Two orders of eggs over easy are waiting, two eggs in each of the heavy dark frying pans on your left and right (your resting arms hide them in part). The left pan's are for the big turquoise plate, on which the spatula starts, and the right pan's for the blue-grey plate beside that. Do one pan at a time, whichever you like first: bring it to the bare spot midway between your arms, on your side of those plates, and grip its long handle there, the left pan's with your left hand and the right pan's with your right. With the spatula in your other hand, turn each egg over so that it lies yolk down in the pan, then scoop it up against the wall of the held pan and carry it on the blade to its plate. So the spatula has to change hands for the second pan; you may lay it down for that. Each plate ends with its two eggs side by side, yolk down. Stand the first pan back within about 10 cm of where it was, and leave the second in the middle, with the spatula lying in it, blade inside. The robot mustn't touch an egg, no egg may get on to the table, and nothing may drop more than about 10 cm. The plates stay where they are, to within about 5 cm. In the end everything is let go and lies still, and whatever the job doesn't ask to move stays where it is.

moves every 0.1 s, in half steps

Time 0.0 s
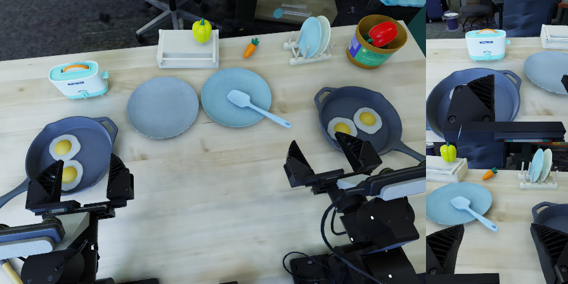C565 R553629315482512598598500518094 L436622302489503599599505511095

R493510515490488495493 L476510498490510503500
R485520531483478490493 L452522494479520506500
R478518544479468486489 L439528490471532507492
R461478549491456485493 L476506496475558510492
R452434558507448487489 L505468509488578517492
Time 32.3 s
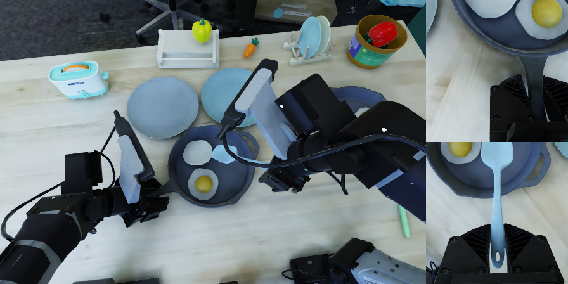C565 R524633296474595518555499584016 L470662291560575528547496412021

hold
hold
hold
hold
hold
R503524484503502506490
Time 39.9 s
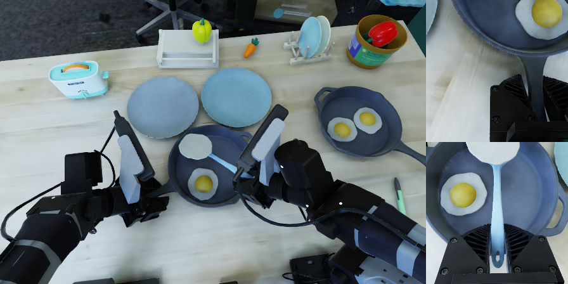C565 R509653301442569543558498581016 L470662291560575528547496412021

hold
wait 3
R522486518498502496490 L500494502500502502490
R543472534497506494490 L498488504497504506490
R541470532495504493490 L497486506497504506490
R537458534495502491490 L499480510497506508490
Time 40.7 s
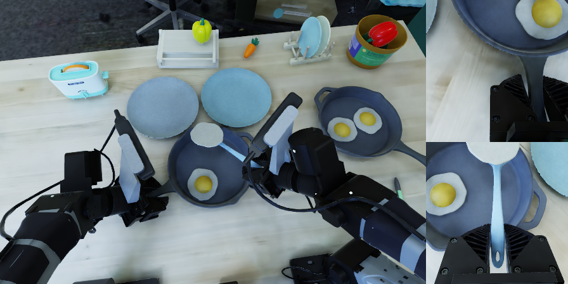C565 R516650307446570547563497577016 L470661291559576527546495412021

R537458530491498491490 L499474512497506510490
R534472521489498491490 L499476512497506510490
R542482524485500489490 L499478512497508510490
R546492520479498486490 L499478514497510508490
R537498513479498488490 L499480512497508508490
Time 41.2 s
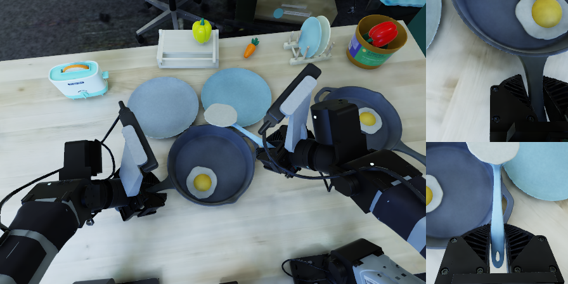C565 R525643317451572549567496574016 L469659292557579524543496410021

R542494522481500488490 L499482512497512506490
R546498522481498488490 L497482514497514506490
R537502515481498490490 L499484512497514506490
R544502524481500490490 L499486512498516502490
R546504524479500490490 L499482514500520500490
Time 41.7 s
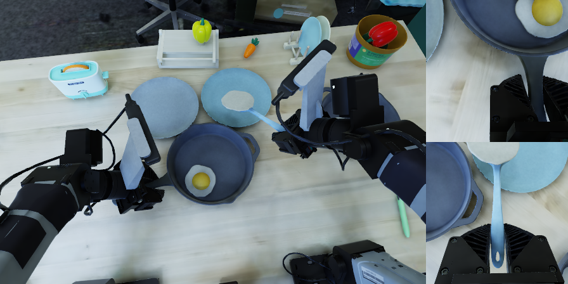C565 R535641325458578547570495571016 L468659294554582518538495407021

R536506519481498492490 L501482514502518498490
R544506524481502492490 L503480514502520496490
R546506524479502490490 L503478516502524496490
R538508520479500492490 L504478516503522494490
R544508526479502492490 L506476517503524494490
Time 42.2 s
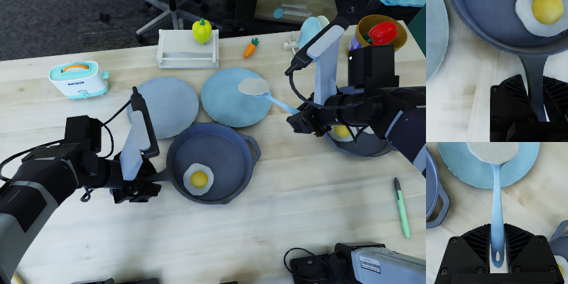C565 R545640334464582545573494568016 L466659297554583512528496404021

R544512520477502490490 L509478513503524492490
R541512518477504492490 L509478511501522492490
R533518509475504490490 L509478515501524492490
R526526500471502485490 L511476515501526492490
R515534493467500483490 L510476517501530490490
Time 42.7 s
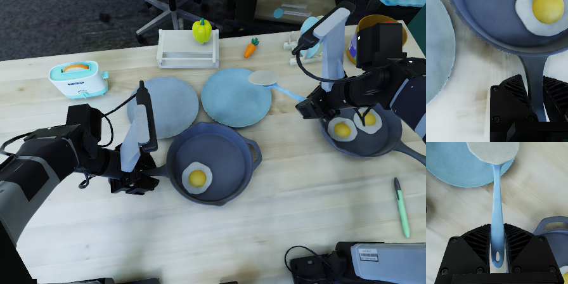C565 R551639341469585541574495567016 L465660301555584505516496401021

R509540487466500481490 L510474517501530490490
R504542480464500479490 L513474515501532490490
R498544476464500479490 L513474513499530490490
R496534476469500483490 L515474511499530490490
R501528472475502490490 L515472507497528490490
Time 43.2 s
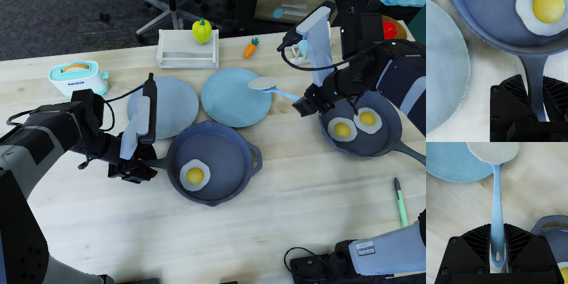C565 R552644343477592533573494568016 L463660306555584497500497400021

R505520472479504492490 L516472503497522490490
R502518476480504494490 L518472502495522489490
R500516478480502494490 L520472500495522489490
R500516478482502496490 L520472500495522489490
R498516478482502496490 L521472494495516489490
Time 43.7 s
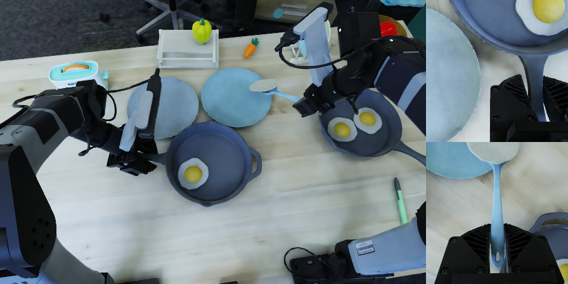C565 R552645342479593530574495567016 L463660309554584492489497401021

R498514476486502499490 L519470488495512489490
R500510482490502499490 L519470486495508489490
R499504490 L519470486495506489490
L521470488495506489490
L521470488495506489490
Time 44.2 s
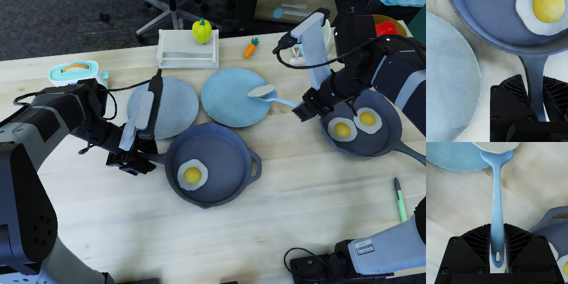C565 R552646339480595525574498567016 L462660309553584490486497401021

L521472488493504489490
L521476488493500487490
L519480488493498487490
L519482490493496487490
L519484494495496487490
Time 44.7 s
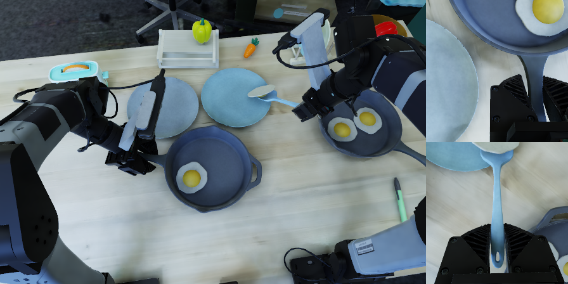C565 R552646339480595524574498567016 L463659308552584487483496402021

L518484498497496488490
L516486499497496488490
L514490501499496490490
L512490503499496492490
L510492503499496494490
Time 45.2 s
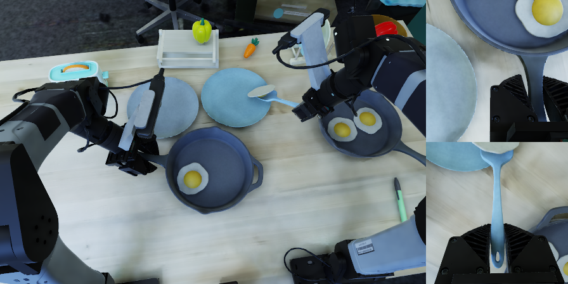C565 R552646339480595524574498567016 L464657307554583486483495402021

L510494503499496494490
L508494505501496494490
L508496505500496496490
L508496505500496496490
L508496505
L508496505
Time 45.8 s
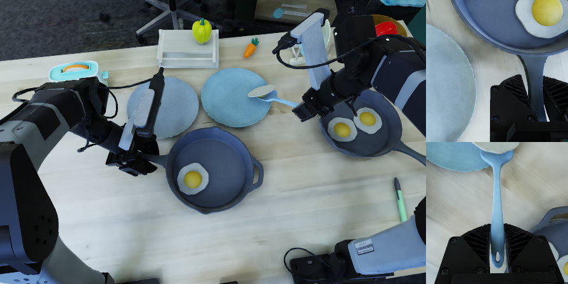C565 R552646339480595524574498567016 L464657307555583486484494402021

L508496505
L505496507
L506498505
L506498505
L506498505
L506498505
L504498504
L504498504
L504498504
L502500504
L502500504
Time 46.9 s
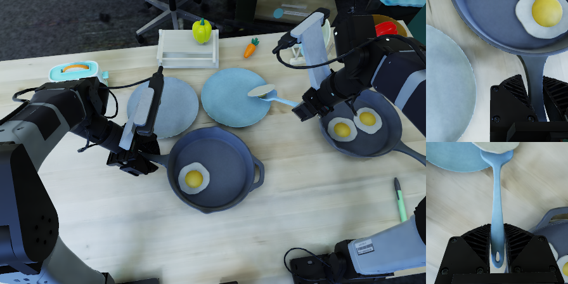C565 R552646340480595525574498567016 L465657307556582486485494401021

L502500504
L502500504
L502500504
hold
hold
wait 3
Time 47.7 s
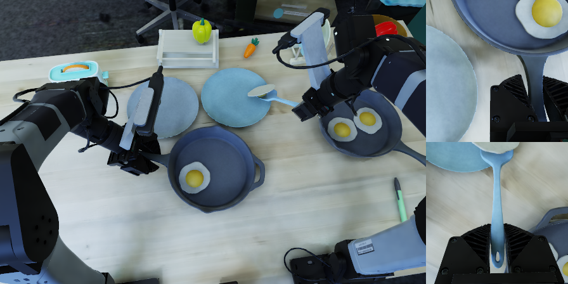C565 R552646340480595525574498567016 L465657307556581487485495401021

R493486505487500491490 L498506502500500496490
R489472513476500480490 L498514502501500494490
R484460517467500471490 L498522502499500490490
R488462499457504464490 L500528500497500488490
R498472480448508459490 L498534498495500486490
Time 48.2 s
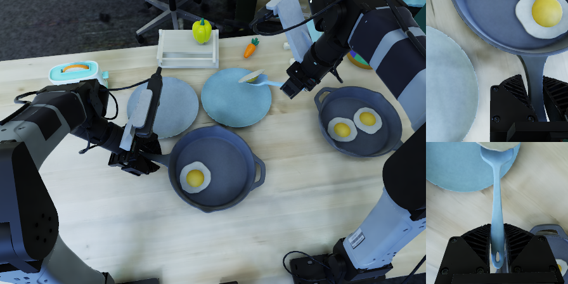C565 R545638351489598518571496570016 L465658308559580488485496401021

R505480468442510456490 L500536498495500486490
R521494448451510465490 L500530498497500490490
R537502429460510472490 L500522500499502494490
R548502416468508479490 L498516500
R544496436477508484490 L498516498
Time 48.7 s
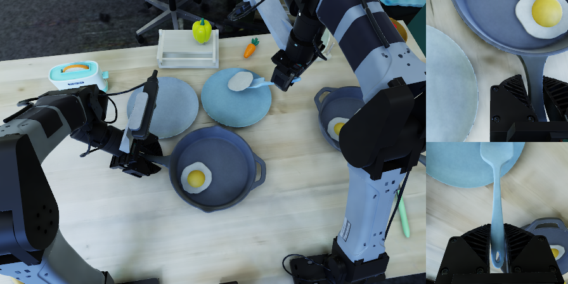C565 R543638351501600502572498569016 L466661308562577488485496401021

R543494444483506488490 L498516498
R546492442485506489490 L498516498
R548486438489504489490 L496514498
R550474442493504491490 L494510497
R554472443495504491490 L494506497
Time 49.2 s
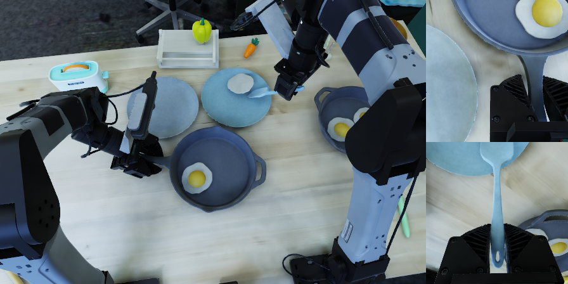C565 R545639345502600496573501569016 L466662308564576487485495401021

R553474451497504492490 L496504498
R555470447502502496490 L496504498
R555466449506500499490 L496504498
R548464456508498499490 L496504498
R541462466510498501490 L496504498
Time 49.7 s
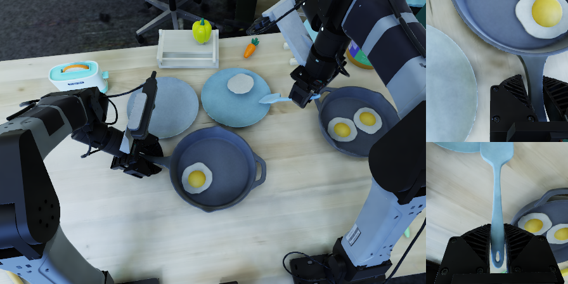C565 R552637339502600498574500567016 L466662308564576487485495401021

R533470467508498503490 L496504498
R531476465506498503490 L496504498
R527478464506498505490 L496504498
R523476466506498505490 L496504498
R521476468505498507490 L496504498
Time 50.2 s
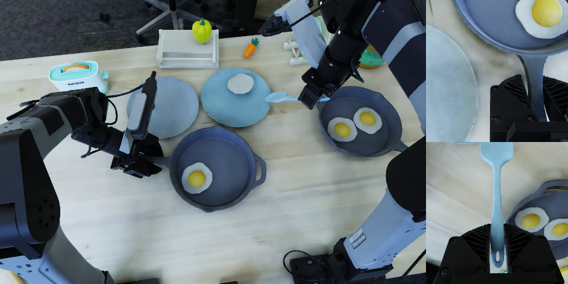C565 R555634336499600503574499567016 L466662308564576487485495401021

R521476468505498507490 L496504498
R519480470504498504490 L496504498
R515484471 L496502498
R510486475 L496502498
R510488475 L496502498
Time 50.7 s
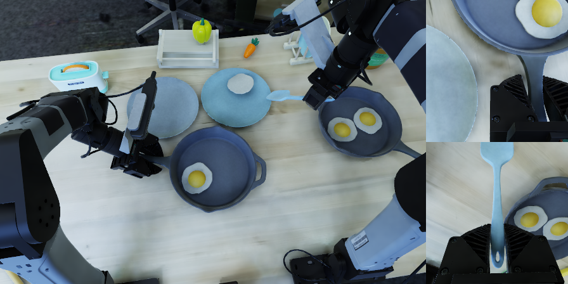C565 R556633336497600506574498567016 L466662308564576487485496401021

R510488475 L496502498
R510488475 L496502498
R510488477 L496502500
R508492483 L496502500
R503498486 L496502500
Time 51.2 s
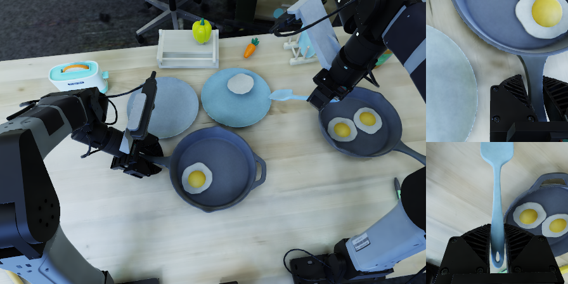C565 R558631334497600508574497568016 L466662308564575487485496401021

R501504490
R501506492
R501502494
R501502494
R500502496
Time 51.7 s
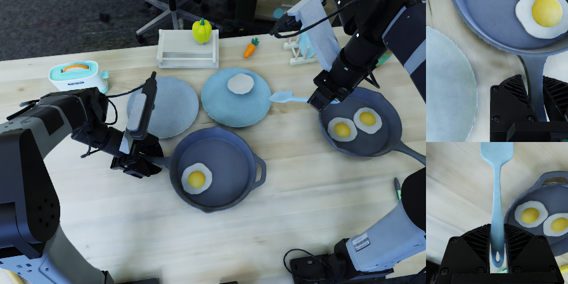C565 R558631333497600506574498568016 L466662308564575487484496401021

hold
hold
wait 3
R488494477502486504490
R476486454503472508490
R466478437505460511490
